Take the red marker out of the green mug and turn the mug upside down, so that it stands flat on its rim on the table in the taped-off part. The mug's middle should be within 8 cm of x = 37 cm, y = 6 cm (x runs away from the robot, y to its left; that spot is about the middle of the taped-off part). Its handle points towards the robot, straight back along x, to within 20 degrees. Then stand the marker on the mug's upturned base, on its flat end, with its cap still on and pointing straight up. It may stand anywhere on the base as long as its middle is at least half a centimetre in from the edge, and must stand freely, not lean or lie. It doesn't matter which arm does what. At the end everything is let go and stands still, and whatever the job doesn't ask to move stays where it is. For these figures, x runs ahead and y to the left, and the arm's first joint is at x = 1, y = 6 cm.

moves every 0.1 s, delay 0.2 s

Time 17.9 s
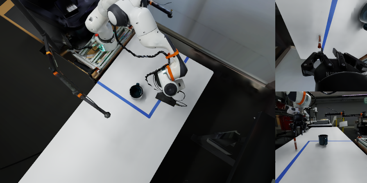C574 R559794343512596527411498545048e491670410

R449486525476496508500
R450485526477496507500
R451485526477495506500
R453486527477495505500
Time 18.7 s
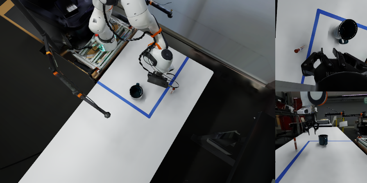C574 R533794350487597480406494534048e478655426

R462491532480494499500
R464492531480494498500
R467499530480494498500
R469504527481495498500
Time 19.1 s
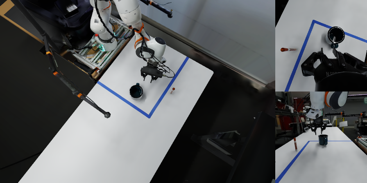C574 R521794354483588456404495528048e470652429

R477504523485496498500
R484505519488497498500
R490505515490498498500
R493506513491498497500
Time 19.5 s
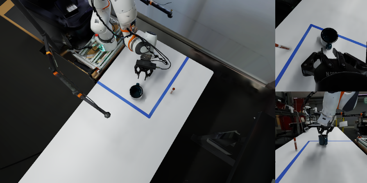C574 R512798359483579441403496523048e468651430

R495507511493498497500
R496506511494498498500
R498504510496499498500
R499503509496499497500
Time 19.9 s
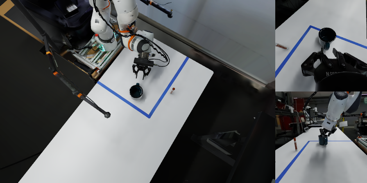C574 R509801360484574435402497521048e470651431

R499503509496499497500
R499504509496499497500
R499504510496499497500
R500502510497499497500
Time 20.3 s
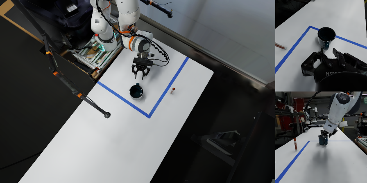C574 R508803361483572433402497521048e474652431

R501499509498499497500
R502497508499499497500
R503496508499499496500
R503495507499499496500
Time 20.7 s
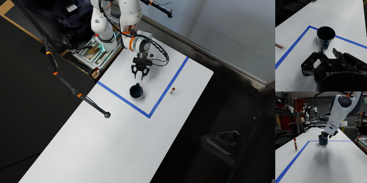C574 R507804361483571431402497521048e476653431

R503495507499499496500
R502495507499499497500
R501495507
R500495505
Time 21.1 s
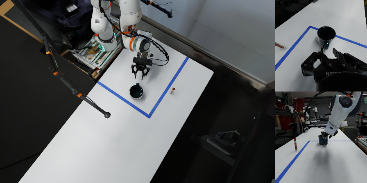C574 R508804362485570430402499520048e475653431

R500496503
R499497501
hold
hold
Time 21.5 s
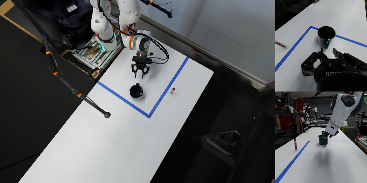C574 R508803363486570430402500520048e474652431

R499501498
R499502498
R499502498
R499502498
R499502498
R499502498
R499502498
R498508492
R497514485501501500500
R498519480
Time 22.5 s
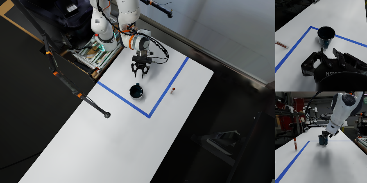C574 R507803363486570430402500520048e474652431

R500522479
R502523482502502499500
R504522485
R505518489
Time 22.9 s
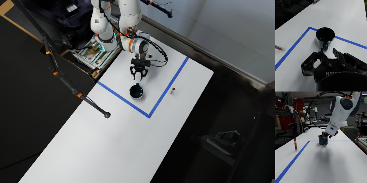C574 R505807357485569430402499521048e479655429

R506516492
R506514493
R505513494
R505513494
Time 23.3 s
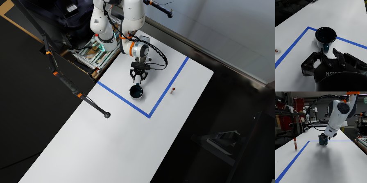C574 R504810354484569430402499521048e484658427

R505511496
R506511497
R506510497
R506509499
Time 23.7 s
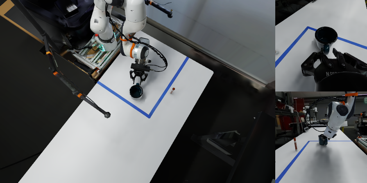C574 R504812352484569430402499521048e487659426

R506507500
R506506501
R507506501
R507506502502500498460
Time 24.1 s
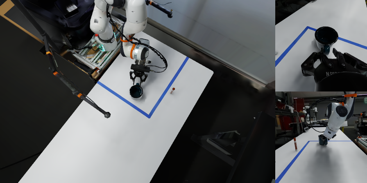C574 R504812352484569430402499521048e488660426

R505505501502500498460
R504504501501500499460
R502502501500500500466
R501501501500500500473
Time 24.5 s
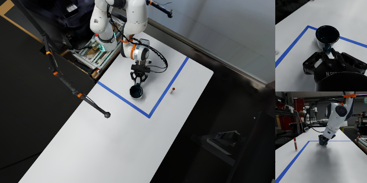C574 R505813352485571431402500521026e488661426

R501501501500500500473
R501501501500500500473
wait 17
R502498499502502500490
R502495498504503499490
R504488495508505498490
R505481492512507498490
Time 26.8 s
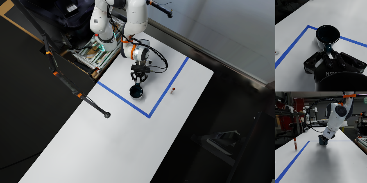C574 R506813351484572432403501523026e487660425

R505475488516509496490
R505469485518510495490
R503466482519511493490
R501466481520511492490
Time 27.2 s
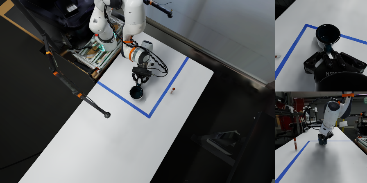C574 R508811349481581444405500532026e484659423

R500468481520511491490
R499470482521511490490
R498473484521510490490
R497475485521510489490
